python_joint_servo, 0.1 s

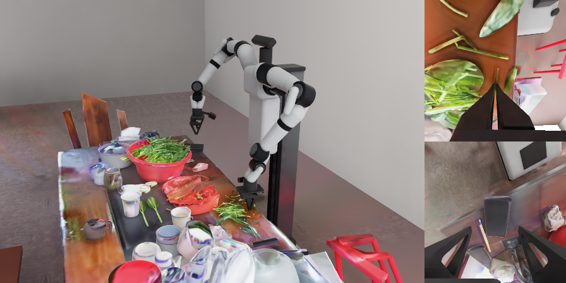R joints -67 91 -100 -100 -63 -35 -20, 198 -414 119, 0 -1 -100, 42 91 -1, 89. L joints -32 86 -81 -115 -17 19 -32, 204 343 15, -1 0 -100, -100 9 1, 3. Camera 845 1713 860, -31 -89 -34, -94 33 0
right.servo_j([-1.174, 1.585, -1.743, -1.749, -1.098, -0.609, -0.344])
right.gripper.move(0.089)
left.servo_j([-0.567, 1.509, -1.407, -2.013, -0.294, 0.327, -0.551])
left.gripper.move(0.003)

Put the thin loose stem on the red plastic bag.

right.gripper.move(0.090)
left.servo_j([-0.649, 1.612, -1.429, -2.119, -0.289, 0.321, -0.601])
left.gripper.move(0.000)
